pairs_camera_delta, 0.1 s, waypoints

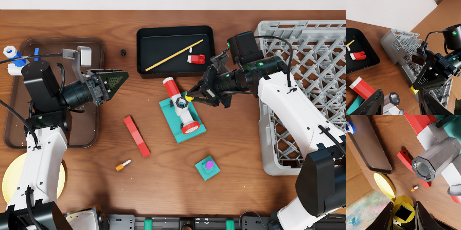R 55 -52 782, -74 21 64, 63 56 54, 19. L -127 -98 709, 83 -44 34, 48 27 -83, 31. Camera 898, 0 -34 -94

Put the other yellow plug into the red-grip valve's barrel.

R: position x=-8 y=-6 z=+0 rotation rx=+6.1 ry=+19.5 rz=-3.6 grip=-7 | L: position x=-14 y=-9 z=-9 rotation rx=+1.8 ry=-2.5 rz=-3.1 grip=-1
